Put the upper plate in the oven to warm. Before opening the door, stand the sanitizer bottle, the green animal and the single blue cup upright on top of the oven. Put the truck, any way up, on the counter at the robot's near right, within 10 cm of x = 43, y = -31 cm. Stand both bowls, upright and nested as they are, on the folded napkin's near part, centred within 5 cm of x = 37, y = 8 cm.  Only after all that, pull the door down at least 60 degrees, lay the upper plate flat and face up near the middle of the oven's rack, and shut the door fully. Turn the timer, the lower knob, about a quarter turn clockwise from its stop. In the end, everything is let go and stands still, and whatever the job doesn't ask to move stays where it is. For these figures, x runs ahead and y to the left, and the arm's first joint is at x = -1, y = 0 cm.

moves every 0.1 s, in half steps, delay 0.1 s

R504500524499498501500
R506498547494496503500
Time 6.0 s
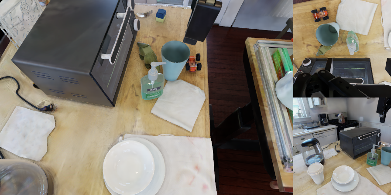C562 R521560322496598517469515406088e642480324

R514506589491492505500
R518514623486488508500
R526540641481484512460
R532564644478482515460
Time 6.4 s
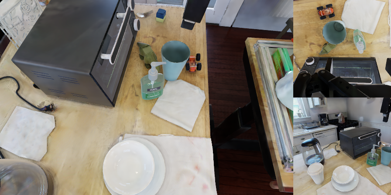C562 R521561334495599513472512405087e643480325

R533598624478482515460
R532620605478482515462
R526638583480482514472
R521648574480482514481
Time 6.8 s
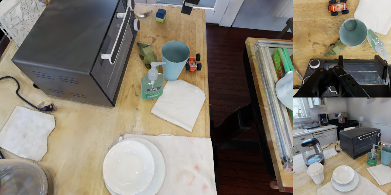C562 R525578356488599501481499402046e644480330

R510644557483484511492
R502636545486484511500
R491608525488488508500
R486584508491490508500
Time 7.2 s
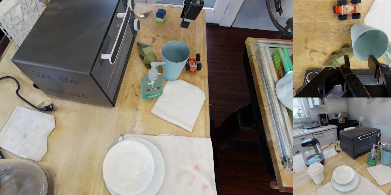C562 R528598364484598492488490401038e638479333

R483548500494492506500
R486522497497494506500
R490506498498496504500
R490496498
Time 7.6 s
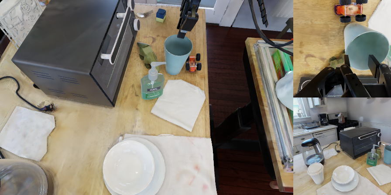C562 R527605364484598489491488401038e631479335

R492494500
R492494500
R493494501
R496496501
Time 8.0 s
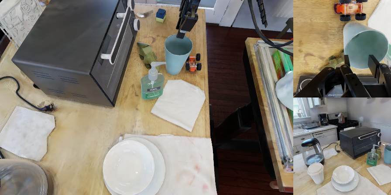C562 R526605364483598489491487401038e631479335

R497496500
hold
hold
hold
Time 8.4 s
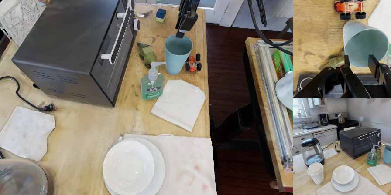C562 R525605365482598489492487401038e631479336

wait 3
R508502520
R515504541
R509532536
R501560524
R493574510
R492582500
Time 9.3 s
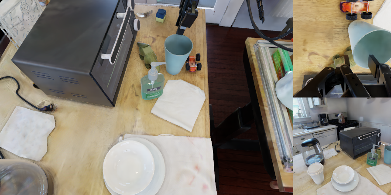C562 R526608369480597488492486401038e628479337

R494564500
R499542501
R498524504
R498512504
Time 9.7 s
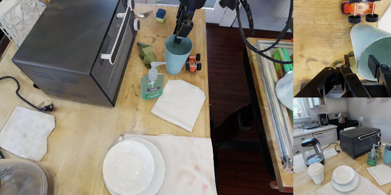C562 R526615368482598488492486401038e622480337

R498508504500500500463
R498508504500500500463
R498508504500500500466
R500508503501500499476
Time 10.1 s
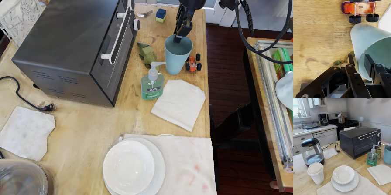C562 R525615368481597488492486401015e621480337

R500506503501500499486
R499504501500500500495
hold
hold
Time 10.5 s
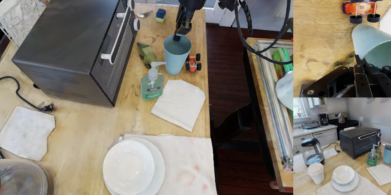C562 R525616368481598488492486401003e620480337

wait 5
R500484500
R500466500
R503434500
R504404499
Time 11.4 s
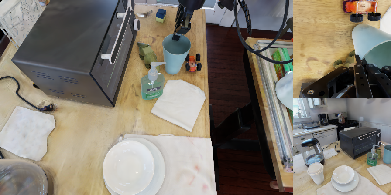C562 R524615369481597488492487401003e621480337

R510384496
R516372496
R520386498
R524404496
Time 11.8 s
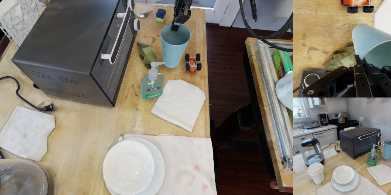C562 R522602369481597488493486401003e628479337

R526434498
R526458498
R524472499503504494497
R524478499503504494497
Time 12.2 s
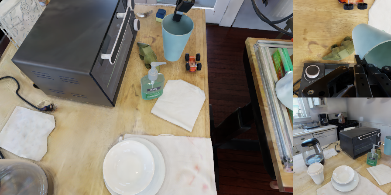C562 R523596369480597487493485401003e634479336

R521480499503504494497
R518480499
R513482499
R508488500
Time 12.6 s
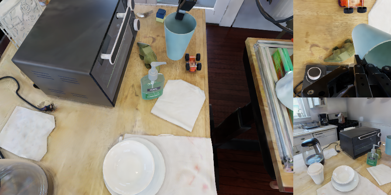C562 R525594369482598489491487401003e636479335

R504498499
R503504497
R503508497
R501508499
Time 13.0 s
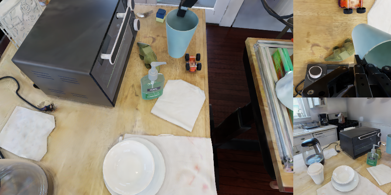C562 R525593369482598489491487401003e637479335

R500506500
R497504500
R496502501
R496502501
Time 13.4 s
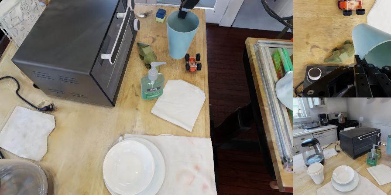C562 R526593368482598488491487401003e637479335

R496502501
R496502501
R496502501
R496502501
R496502501
R497502500
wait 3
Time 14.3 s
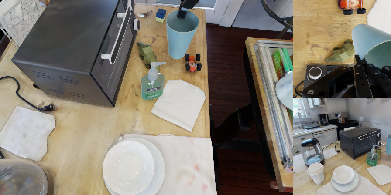C562 R525593369482598489491487401003e637479335

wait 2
R488480511
R480460525
R462424547500502500497
R452396565499504499497
R443374585497506497497
R437362596497508494497
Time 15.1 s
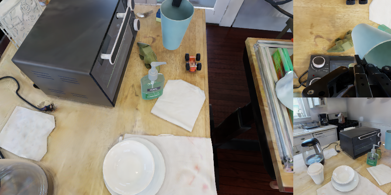C562 R519581374479597490490487401003e636479335

R421368600497508494497
R407376600499508493497
R382400596497508491497
R364420592497508491497
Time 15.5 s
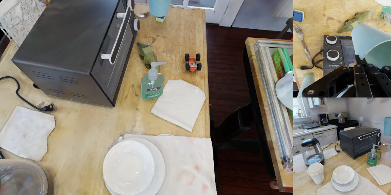C562 R508561388477597492486488402003e626480338

R341448585495508491497
R328468581495508491497
R319484576495508491497
R314490575494506494497
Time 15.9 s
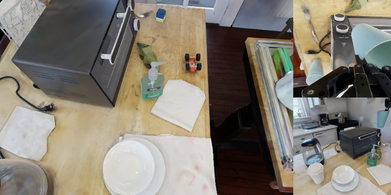C562 R486554398478597492482488402003e605486343

R329502567494506494497
R344512560496504496497
R390532541
R433548525
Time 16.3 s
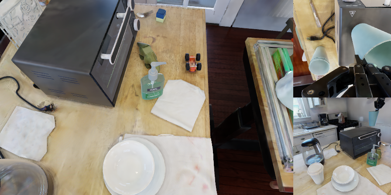C562 R465557407479598493479489403003e584498349

R467546509
R486532500494500500497
R492508497494500503497
R493506496494500503497
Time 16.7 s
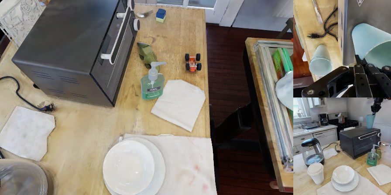C562 R461564409481598493479489403003e577504352

R493504496494500503497
R493504496494500503497
R494504494494500503527
R494504494494500503527
R494504497496500501525
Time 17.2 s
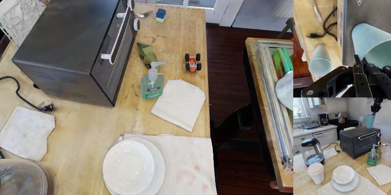C562 R461565408481598492479488403015e577504352

R497500500497500500516
R499496501499500501506
R499492501
R500492500
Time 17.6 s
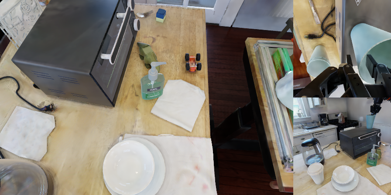C562 R461565408480598491478486403031e577505352

R500494500
R501496499
hold
hold
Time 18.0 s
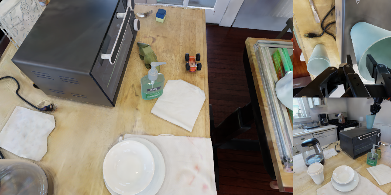C562 R460564408480597491479487403031e577504353

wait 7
R507476502
R511454503
R530418499500502497500
R548390495500506497500
R584406469502520496500
R577438471502522496500
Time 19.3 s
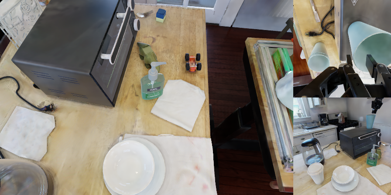C562 R464552408479597491478486404031e581501352

R606470443500534492500
R631496422499542490500
R652508407502550490500
R666520396502554493500
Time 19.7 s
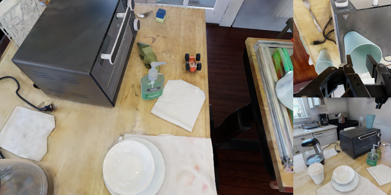C562 R476547401482598494461487409031e594491346

R677528389502556493500
R677552389502558496540
R671572395500558497540
R655600402501558499540
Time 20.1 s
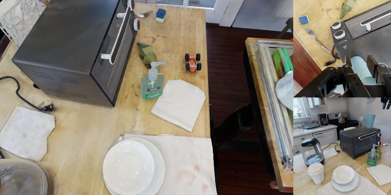C562 R498550387486599499437491423043e616481338

R644618410503558497533
R625636422503558497524
R612646432504556499515
R600650443504556499506
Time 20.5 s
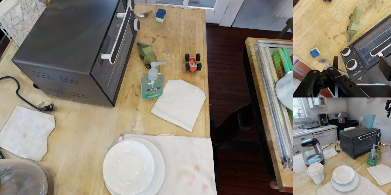C562 R516568374491600502418494443077e633479334

R596650450504554499500
R594646454504554499500
R592644454506554500500
R592640454506554500500
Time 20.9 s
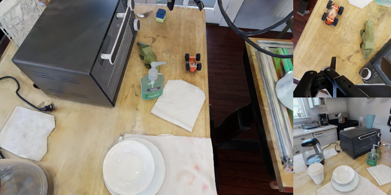C562 R528591366495600505406497466076e637479332

R589638454506554500500
R576630464504550499500
R561622475504546499500
R538600491504538499500
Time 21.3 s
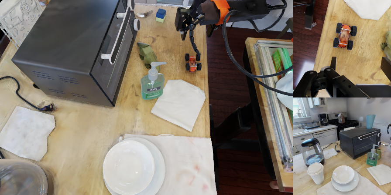C562 R539608360499600507401499487076e636479331

R518584502504530499500
R504554507503520500500
R498532510503512500500
R497516508504508502500
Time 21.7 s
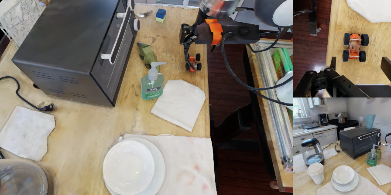C562 R543620358501600507400501501076e630479331

R496506507504506502500
R494502506503504503500
R496502507
R497502506
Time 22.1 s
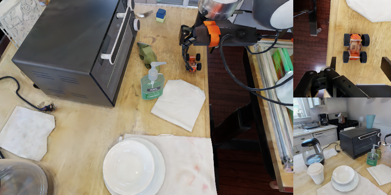C562 R543621359501600508400500502076e628479332

R498504504
hold
hold
hold
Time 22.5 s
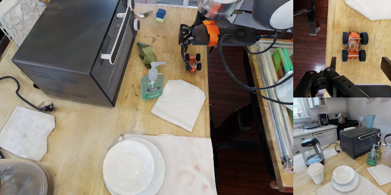C562 R542621359500600508400500503076e628479332

hold
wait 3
R501524501
R501548501
R503576503
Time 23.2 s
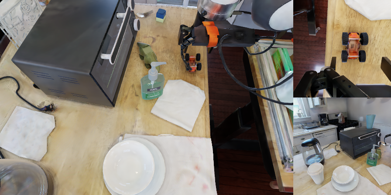C562 R542623359499600508400499503076e625479333

R504596502500498497500
R503592503
R501580504
R498552504
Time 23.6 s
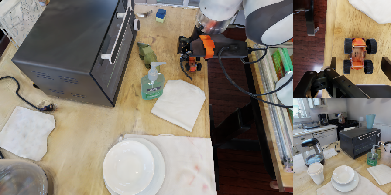C562 R544635359500600509400500502076e615481336

R494526506
R490508507500500500460
R490498507501500501460
R491496505501500501460
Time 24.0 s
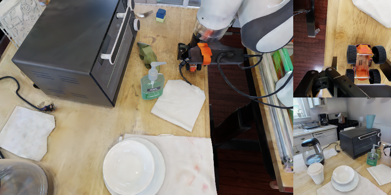C562 R543639359500600508400500502068e609482337

R497500503500500500460
R501500501500500500460
R501502501501500499460
R501500501500500500460
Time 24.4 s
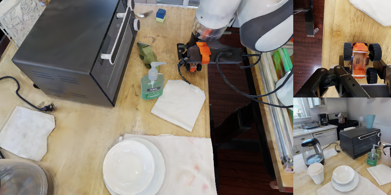C562 R543638360500600509400500502054e609482337

hold
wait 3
R501482501
R500462500
R501436499
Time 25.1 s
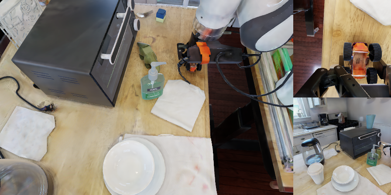C562 R542638360500600509400499502054e611482337

R504410499
R506406494
R509412489
R510436485
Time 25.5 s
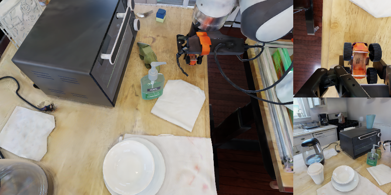C562 R541628362500600509400499503054e618480335

R512460480
R512478478
R513488476
R513492476
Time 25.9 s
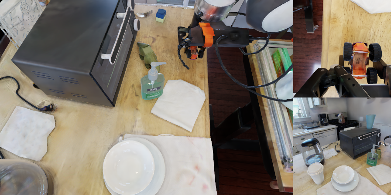C562 R541625362499600510400499503054e623479333

R512492480
R510492488
R507492493
R504496499
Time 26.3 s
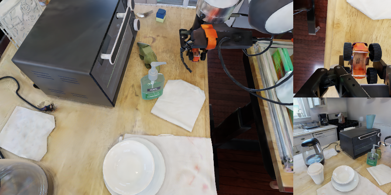C562 R543624360500600509400500502054e625479333

hold
hold
R497502503
R497502503
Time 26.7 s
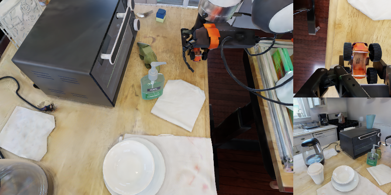C562 R543623360500600509400500502054e626479332

R497502503
R497502503
R497502503
R497502503
R497502503
R497502503
R497502503
R497502503
R497502503
R497502503
R497502503
R497502503
R497502525
R498502547
R498504588
R499506617
R498508646
